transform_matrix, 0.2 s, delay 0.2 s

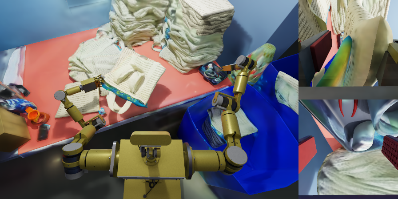R 772 -589 111, 58 15 -80, -24 97 1, 82. L 599 325 213, 49 -87 -12, 7 -9 99, 39. Camera -113 -5 1192, 47 2 -88, 1 -100 -2
right matrix: -0.778 -0.242 0.580 0.772 -0.190 0.970 0.150 -0.589 -0.599 0.007 -0.801 0.111; gripper: 0.082
left matrix: 0.871 0.074 0.486 0.599 0.491 -0.091 -0.866 0.325 -0.020 0.993 -0.116 0.213; gripper: 0.039

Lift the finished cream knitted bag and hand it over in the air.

right matrix: -0.778 -0.244 0.579 0.772 -0.191 0.970 0.152 -0.589 -0.598 0.007 -0.801 0.111; gripper: 0.083
left matrix: 0.902 0.035 0.430 0.614 0.430 -0.125 -0.894 0.248 0.022 0.992 -0.127 0.221; gripper: 0.000
